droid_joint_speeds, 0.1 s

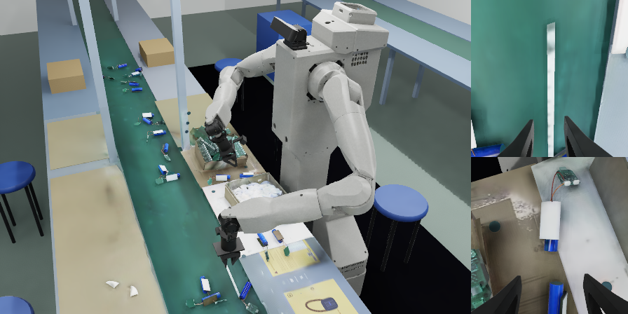R joints -35 -53 67 118 13 15 90, 302 -131 99, -43 14 -89, 29 96 1, 54. L joints 34 63 -56 -90 -16 21 70, 524 414 48, 0 0 -100, -100 2 0, 26. Camera 895 1496 1310, -28 -77 -56, -94 34 0

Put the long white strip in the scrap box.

[0.00, 0.00, 0.00, 0.00, 0.00, 0.00, 0.00, 0.39, -0.06, -0.10, -0.06, 0.17, -0.06, -0.13, -0.17, 0.71]
